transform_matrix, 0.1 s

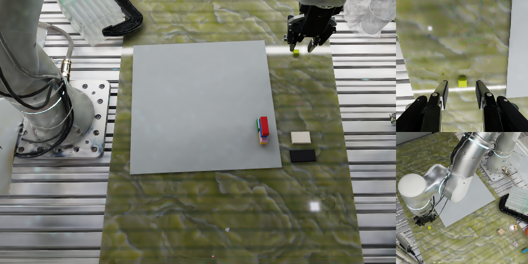R 633 184 52, 0 -1 -100, -100 7 0, 38. Camera 356 -357 827, 0 36 -93, 100 0 -1
matrix: -0.067 -0.998 0.003 0.633 -0.998 0.067 -0.008 0.184 0.008 -0.004 -1.000 0.052; gripper: 0.038

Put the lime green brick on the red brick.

matrix: -0.050 -0.999 0.003 0.634 -0.999 0.050 -0.005 0.200 0.004 -0.003 -1.000 0.048
